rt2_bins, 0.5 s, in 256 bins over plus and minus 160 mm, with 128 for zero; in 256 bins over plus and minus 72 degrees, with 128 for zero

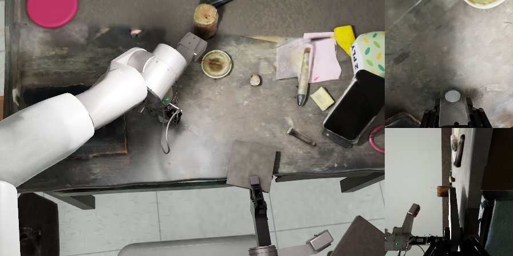R 312 -136 20, 100 6 0, 0 0 -100, 12. L 471 53 23, -1 0 -100, -58 -81 0, 40. Camera 162 6 1023, 27 -2 -96, -6 -100 0

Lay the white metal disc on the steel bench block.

0 128 140 161 118 127 128 255 128 128 128 128 128 128 110
